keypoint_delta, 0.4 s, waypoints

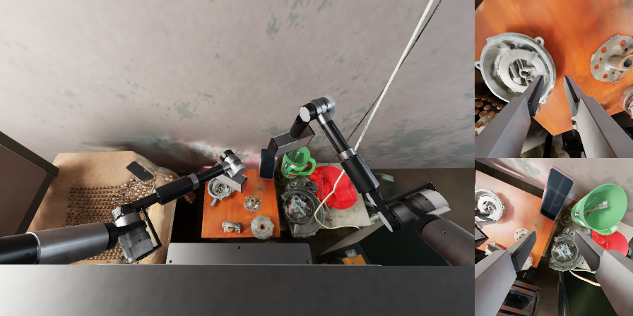R 183 726 455, -5 99 13, 92 0 39, 46. L -40 905 385, 0 100 1, 85 0 -52, 24. Base. Camera 978, -1 85 52, 100 1 0

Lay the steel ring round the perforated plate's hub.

R500500500496501497505501501 L501488498494500502502500498 B500500500
